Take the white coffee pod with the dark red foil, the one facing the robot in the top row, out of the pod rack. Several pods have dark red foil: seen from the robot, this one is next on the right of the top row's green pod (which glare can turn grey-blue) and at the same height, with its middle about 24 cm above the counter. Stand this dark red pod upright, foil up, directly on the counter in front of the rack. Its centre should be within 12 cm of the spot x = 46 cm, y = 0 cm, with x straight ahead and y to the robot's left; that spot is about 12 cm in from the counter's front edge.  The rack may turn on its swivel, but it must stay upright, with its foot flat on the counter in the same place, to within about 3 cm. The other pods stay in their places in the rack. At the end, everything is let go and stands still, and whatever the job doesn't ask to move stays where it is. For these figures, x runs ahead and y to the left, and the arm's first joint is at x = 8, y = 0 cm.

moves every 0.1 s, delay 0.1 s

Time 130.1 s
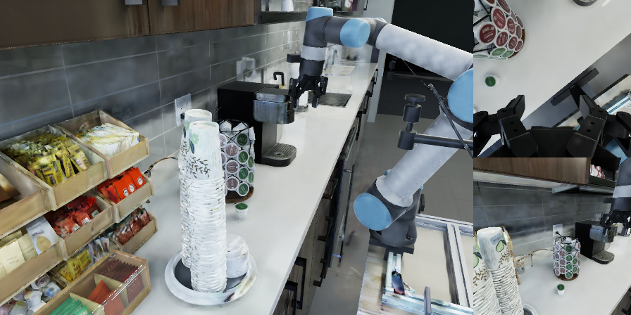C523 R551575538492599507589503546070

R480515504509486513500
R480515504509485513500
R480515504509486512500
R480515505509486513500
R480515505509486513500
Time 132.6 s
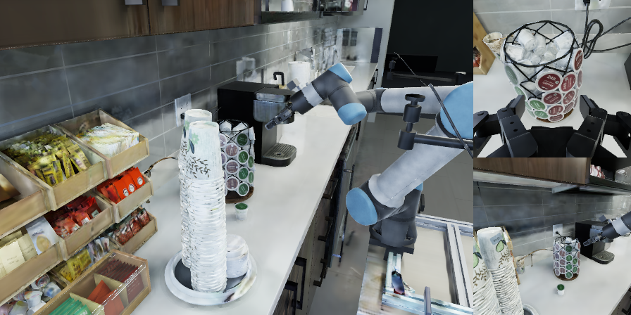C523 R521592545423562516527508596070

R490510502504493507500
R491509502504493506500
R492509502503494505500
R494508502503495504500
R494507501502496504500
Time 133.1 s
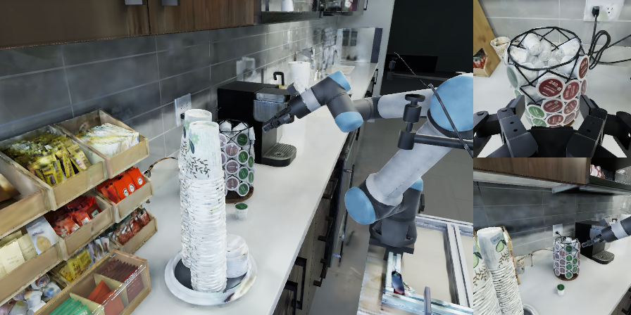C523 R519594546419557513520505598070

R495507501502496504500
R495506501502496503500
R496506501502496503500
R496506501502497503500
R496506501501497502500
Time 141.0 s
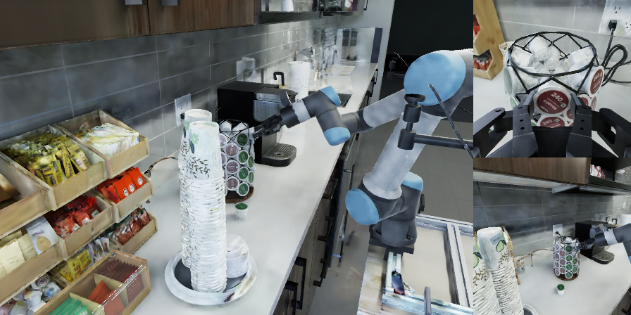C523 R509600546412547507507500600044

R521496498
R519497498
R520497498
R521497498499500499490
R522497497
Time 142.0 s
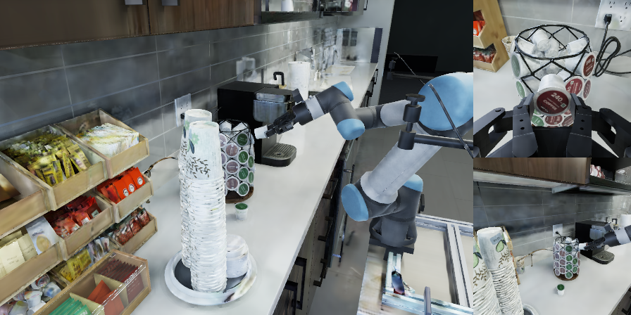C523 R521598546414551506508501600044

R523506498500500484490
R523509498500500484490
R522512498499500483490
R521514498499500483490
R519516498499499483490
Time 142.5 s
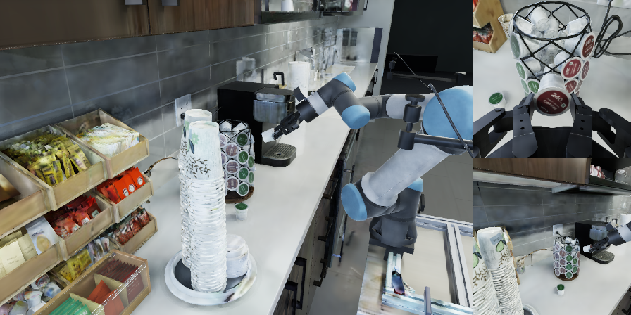C523 R528601545424565506508500600044

R517517498499499483490
R516518498499499483490
R515519498499499484490
R514520498499500484490
R514521498499500484490
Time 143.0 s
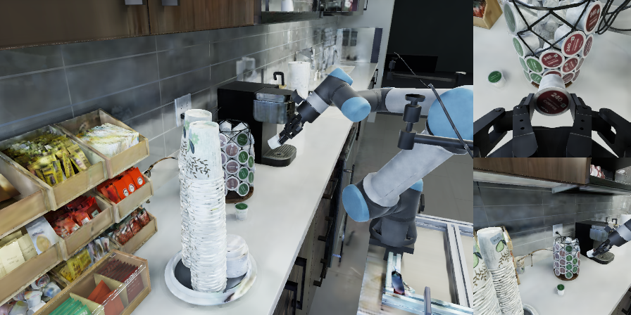C523 R533606545437577505508500600044

R513522498499500483490
R513522498499499483490
R512522498499499483490
R512522498499499483490
R511522498499500483490
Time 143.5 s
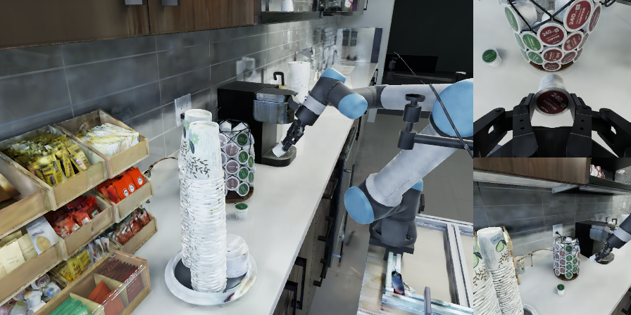C523 R537613545451587504508499600044

R511522498499500483490
R511522498499500483490
R510522498499500483490
R510523498499500483490
R510522499499499484490
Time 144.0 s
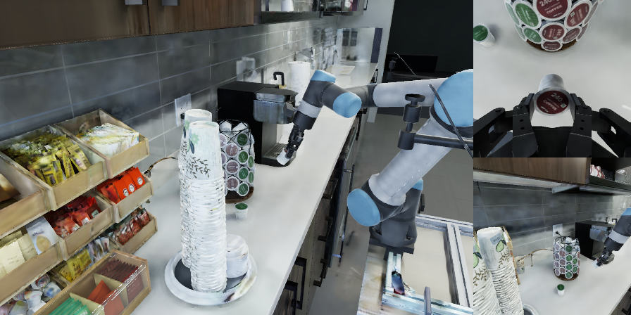C523 R541620544467594503508499600044

R510523499499499484490
R509523499499499484490
R509523499499500483490
R509523498499500483490
R509523498499500483490
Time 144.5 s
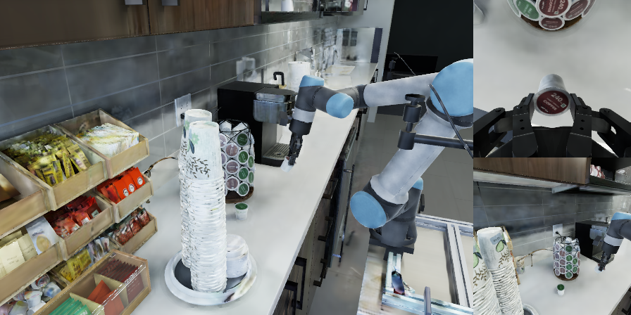C523 R544627544484599502507499600044

R508523498499500483490
R508523499499500483490
R508523499499500483490
R507522499498499484490
R507522499498499484490
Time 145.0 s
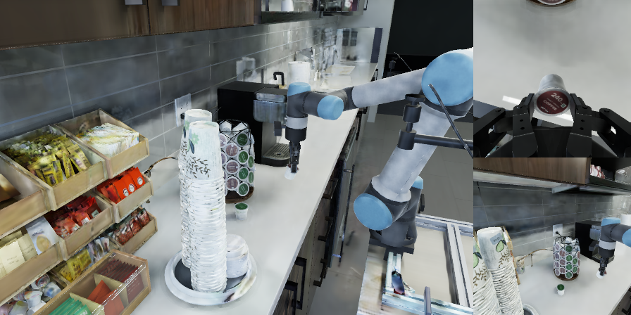C523 R547634544501600501507499600044

R506521499499499485490
R506519499499500486490
R505518499499500487490
R503513499499500490490
R502512499499500493490
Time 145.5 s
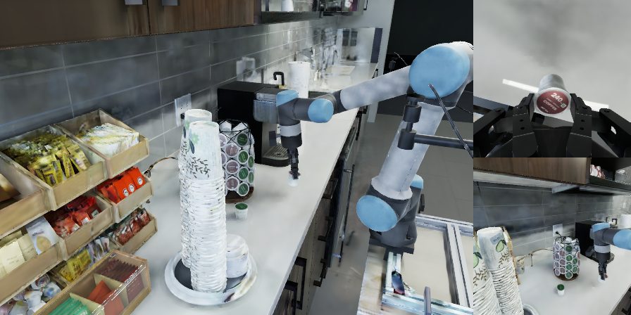C523 R549640544517599500507499600044

R502511499500500495490
R501511499500499496490
R501511499500499496490
R501511499500499497490
R501510499500500497490
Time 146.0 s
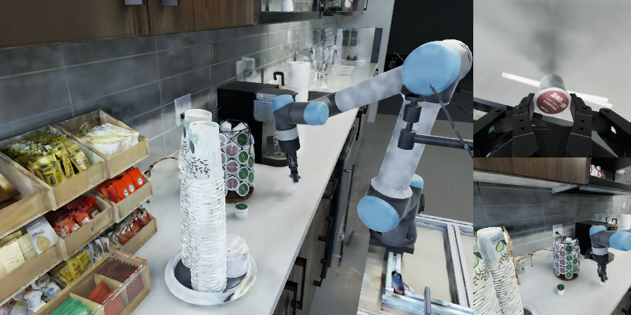C523 R549643544522597500507499600044

R501510499
R501509499500500498490
R501508498499500498490
R501508498
R501507498499500498490
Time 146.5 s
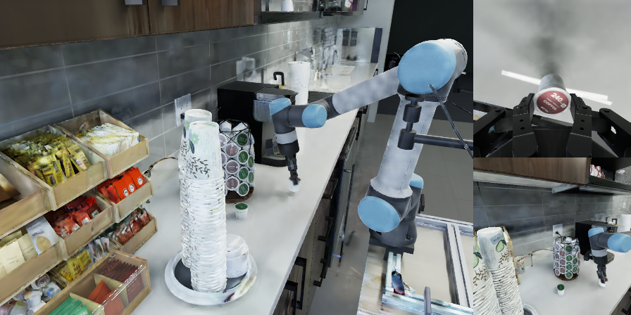C523 R549646544525597500507499600044

R501507498
R501506499
R501506499500499498490
R501505499
R501505499
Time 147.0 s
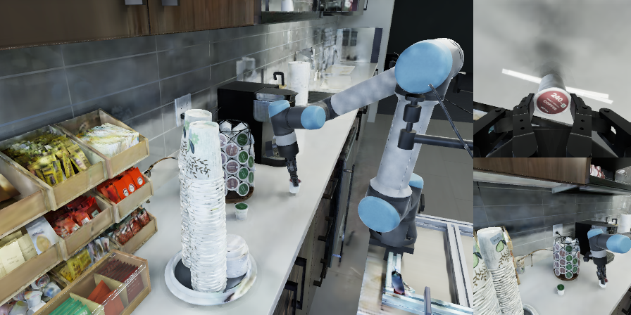C523 R550647544526597499507499600044

R501505498
R501506498
R501506498500500498490
R501506499
R501505499
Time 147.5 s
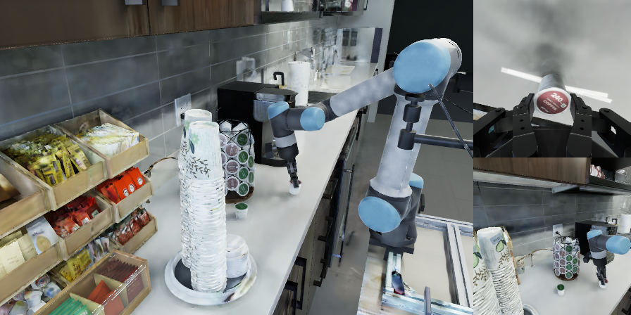C523 R550649544527596499507499600044

R500505499
R500503499
R500502499
R500502499
R500502499
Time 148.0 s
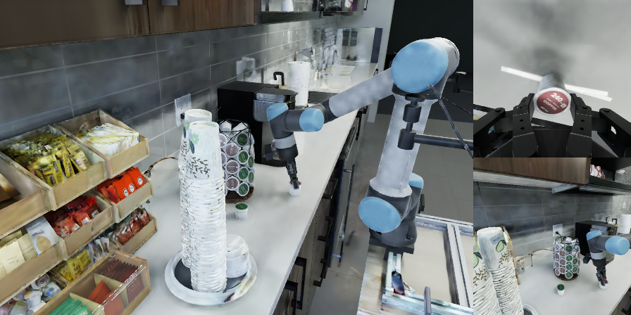C523 R550650544528596499507499600044

R500501499
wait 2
R500501499
R500502499
R500503500
R500504500
R500504500
R500504500
R500500500
hold
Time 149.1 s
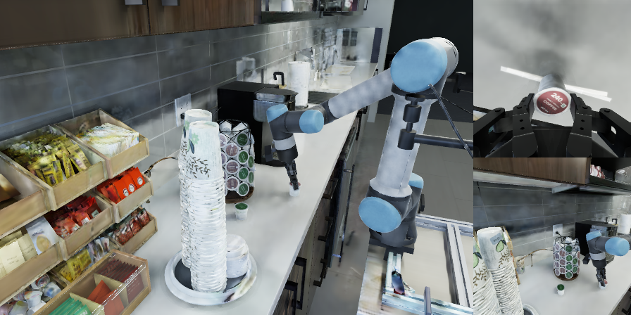C523 R550650544528596500506498600044

R500499500
R500498499
R500497499
R500496500
R500496500
R499496500500500500526
R499496501500500501526
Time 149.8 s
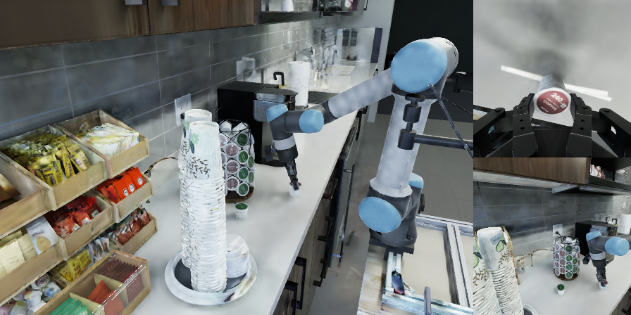C523 R550650543529596499506499600044

R499496501500500501526
R499497501500500501526
R499492501500500500520
R500487501500500500505
R500472501
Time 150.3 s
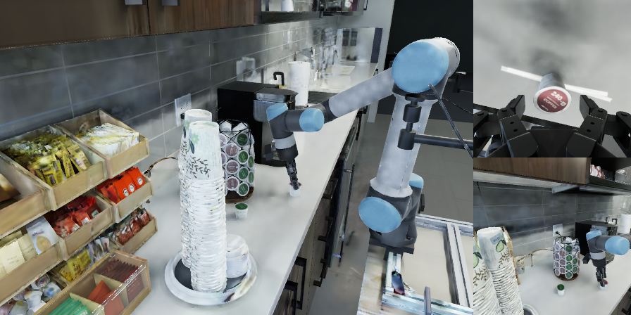C523 R550649543528596499506499600070

R500458501
R501451500
R501447500
R501460500
R501473500
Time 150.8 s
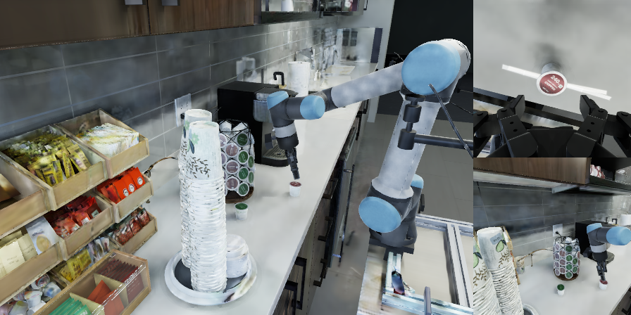C523 R550637543528596499506499600070

R501485500
R500493500
R500497501
hold
hold
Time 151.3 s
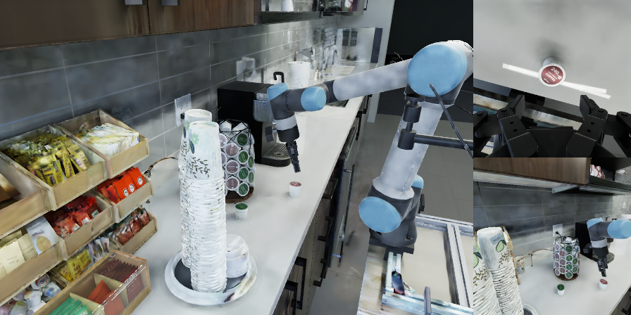C523 R550632543528596499506499600070

hold
hold
hold
hold
hold
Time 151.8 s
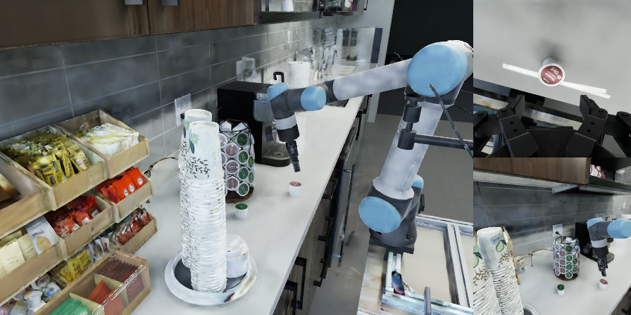C523 R550632544528596499506499600070

hold
hold
hold
hold
hold
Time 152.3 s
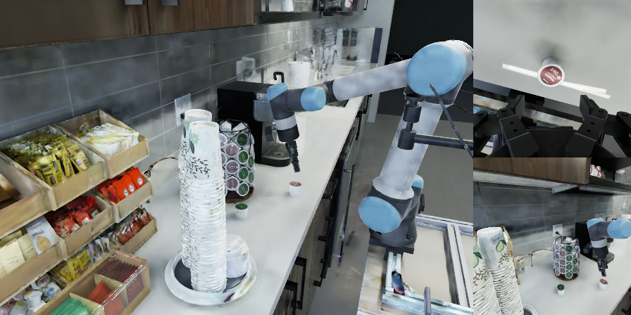C523 R550632544528596499506499600070

hold
hold
hold
hold
hold
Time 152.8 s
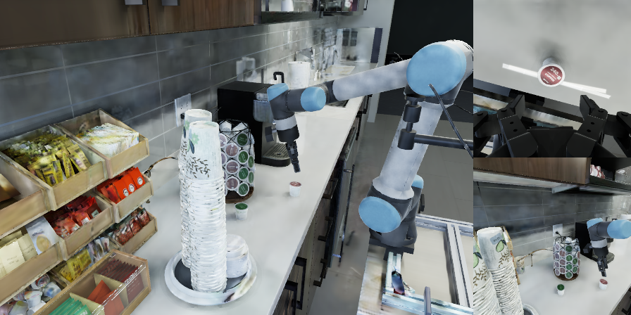C523 R550632544528596499506499600070

done
